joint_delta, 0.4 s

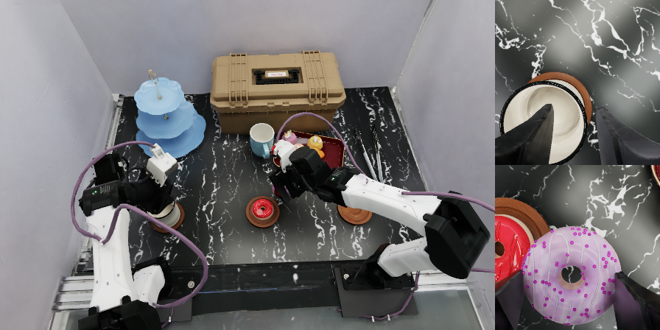R joints 45 80 47 -14 1 2, 259 -59 108, 51 48 -71, 67 -74 -1, 61. L joints 16 54 53 -62 40 52, 208 273 185, 51 -51 -69, -72 -70 -2, 32. Camera -163 50 934, 52 0 -86, -4 -100 -2

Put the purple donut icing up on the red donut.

R605528540487570566485 L497507511488482490500
